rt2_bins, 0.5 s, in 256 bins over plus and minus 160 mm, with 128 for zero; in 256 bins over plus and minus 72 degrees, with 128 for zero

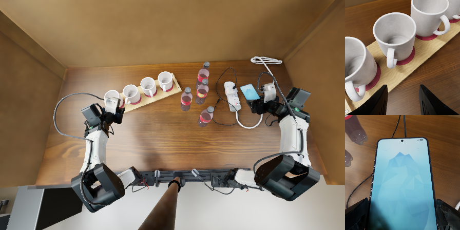R 390 -366 193, 67 24 -70, 32 -95 -2, 70. L 360 340 149, 75 -21 -63, -29 -96 -2, 32. Camera 56 25 879, 34 4 -94, 1 -100 -4

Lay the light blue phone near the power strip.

0 149 106 97 128 128 118 178 136 136 124 128 131 125 168
